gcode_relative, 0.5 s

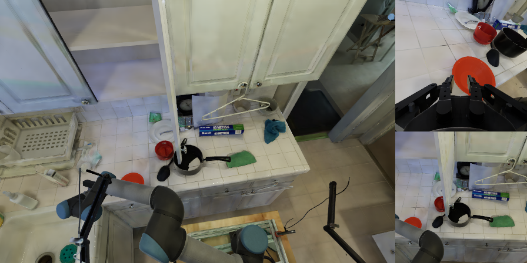R 393 663 99, 55 -52 -65, -45 -85 29, 29. Camera -95 265 1245, 56 -9 -82, -16 -99 0

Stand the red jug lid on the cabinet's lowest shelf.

G91 G1 X-7.2 Y2.3 Z-5.7 A-2.6 B1.0 C-0.9 S29.6
